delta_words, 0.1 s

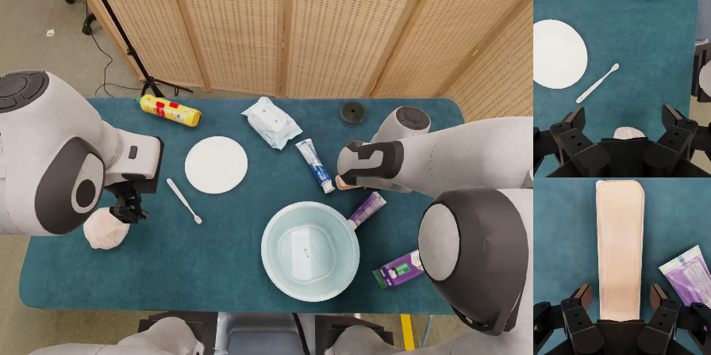R 296 839 334, 0 100 0, 18 0 -98, 66. L -255 566 188, 3 100 -2, -2 -1 -100, 85. Camera 871, -1 93 37, 100 1 0

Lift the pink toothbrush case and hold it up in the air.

R left 1 down 2 away 1 tipaway 0 open 1
